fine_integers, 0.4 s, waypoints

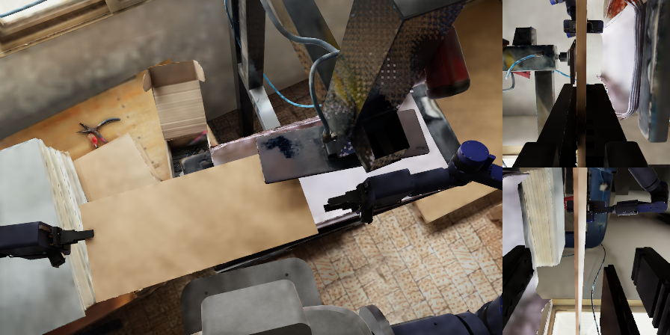R 288 -210 447, -3 100 0, -1 0 100, 47. L 329 296 448, -7 -100 -1, 0 1 -100, 3. Camera 122 -1 1273, 32 -7 -94, -21 -98 0
28818,-20991,44708,373,-22103,-22115,4661,32922,29593,44792,-778,-21978,21682,293

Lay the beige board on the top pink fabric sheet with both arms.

28818,-20991,44708,373,-22103,-22115,4341,33363,24437,45431,-1068,-21837,21557,0
